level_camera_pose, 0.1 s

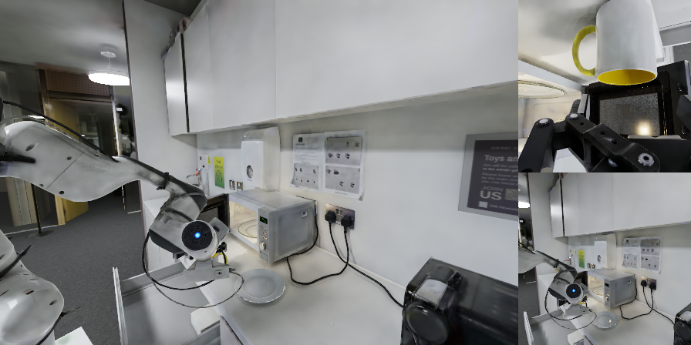R -204 405 750, -15 56 81, -98 0 -18, 88. Camera 542, 0 14 99, 100 2 0
R449601438485556581402500482088

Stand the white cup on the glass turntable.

R447610439494548588400501493088
